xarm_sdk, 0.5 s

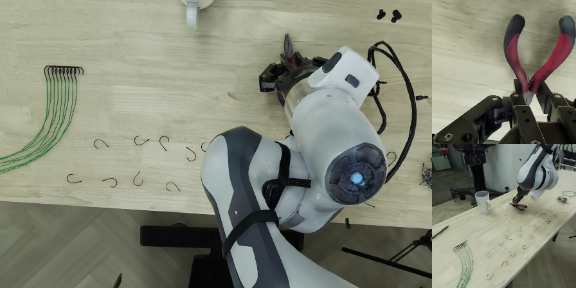R 688 -130 28, 40 6 -92, -16 99 0, 23. Camera 645 -10 751, -15 2 -99, 1 -100 -2
arm.set_servo_cartesian([687.6, -129.8, 28.4, -179.8, 23.7, -170.7])
arm.set_gripper_position(226)

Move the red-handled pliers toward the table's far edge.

arm.set_servo_cartesian([768.4, -128.6, 43.7, -180.2, 23.0, -171.1])
arm.set_gripper_position(3)
